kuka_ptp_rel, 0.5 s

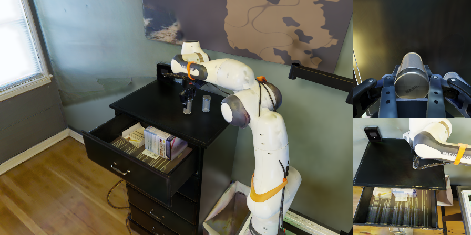R joints -11 17 -20 -84 7 101 -32, 582 -296 73, 1 1 -100, 0 -100 -1, 44. Camera -101 733 791, 50 -67 -55, -81 -59 0

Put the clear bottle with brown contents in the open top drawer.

PTP_REL {A1 0.56, A2 -0.69, A3 0.10, A4 -0.39, A5 -0.51, A6 -0.14, A7 0.93}
GRIP(4.2)
